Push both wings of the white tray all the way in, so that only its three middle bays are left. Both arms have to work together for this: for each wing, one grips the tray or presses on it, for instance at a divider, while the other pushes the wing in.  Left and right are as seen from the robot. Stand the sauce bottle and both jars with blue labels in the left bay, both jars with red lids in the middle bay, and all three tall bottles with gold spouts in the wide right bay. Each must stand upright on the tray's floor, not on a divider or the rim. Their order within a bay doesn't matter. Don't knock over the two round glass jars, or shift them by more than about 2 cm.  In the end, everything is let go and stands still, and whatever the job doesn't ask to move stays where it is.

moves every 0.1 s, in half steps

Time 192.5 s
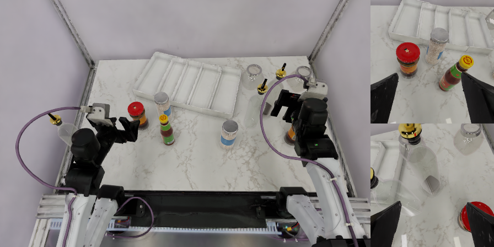C560 R581677370515533593597511480085 L441672357529516594595482474085

R489500497505494497491 L495508524498504504460
R479498496509488492491 L490518547495506507460
R467496494516480491493 L486526572494512510460
R459482496524474489500 L491522586497518511460
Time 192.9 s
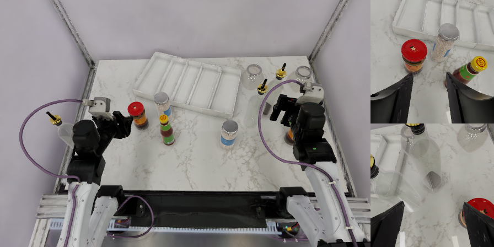C560 R579680368511533594598509485077 L438678364528525593595482477034

R454474501530472488500 L497510587502524512460
R466470505526480490500 L503490563510522510474
R463470507527480491500 L503476565515522510500
R463468507530478492500 L499466572518522511500
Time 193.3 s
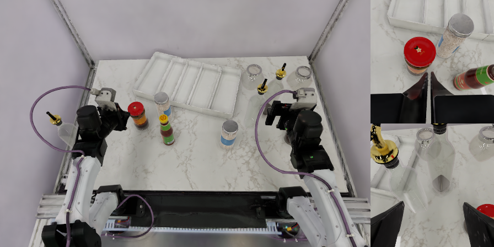C560 R573680367502525597600506497077 L437687374533535588594482471000

R456472504533476493500 L493462589520522511500
R464468502529480495500 L494466575518518511500
R462464506529480495500 L494478575515518510500
R463462507530480497500 L491474574515518510500
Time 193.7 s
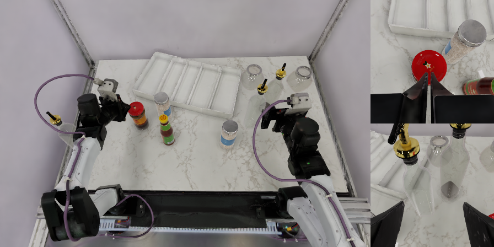C560 R568680367493516598600504507077 L435691384538539584593484466000

R460470507530478497500 L488470592516520512500
R468470504526482497500 L489474578515518510500
R474468515524486498500 L491482574512518509500
R477466524521490497500 L491482574510520510500
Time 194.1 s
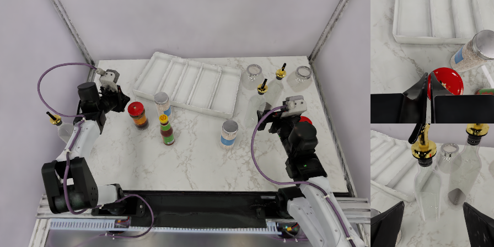C560 R564679367485508598599502515077 L433694395541541581591487461000

R478472533520492498500 L487486590510520510500
R480478530515494498500 L489486573509516508500
R489480520513496499500 L490494568508518509500
R493474508513498499500 L489492570508518509500
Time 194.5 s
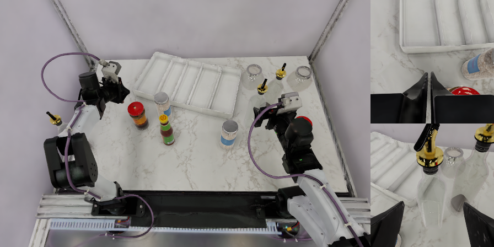C560 R562680371482508598598502518077 L431696407544544578589490456000

R497470502513498499500 L487494586506520510500
R497472502513498499500 L489500566502516508500
R497474502512498500500 L488506560499518507500
R497478502512498500500 L489506561498518508500
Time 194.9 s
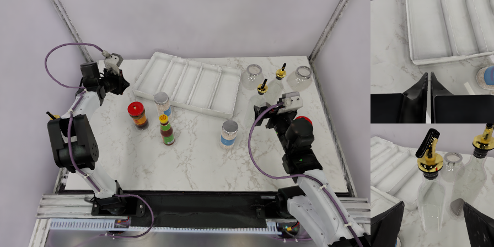C560 R562678372482504598598501518077 L429699419546547575587493451000

R498488501507500501500 L487506579498520508500
R498496501 L490506559498518505500
L491514553497518506500
L489514554495520507500
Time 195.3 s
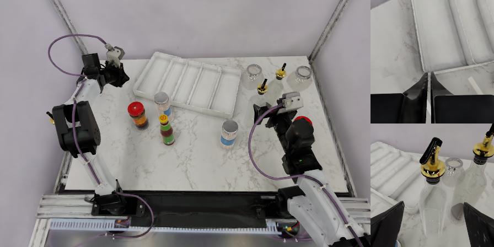C560 R561676372481500598598500519077 L426703430548551571584495446000

R503504501 L487512574496520509500
R503506501 L489510554497518506500
R502506499 L491522542493516504500
R502506499 L493522532493516504500
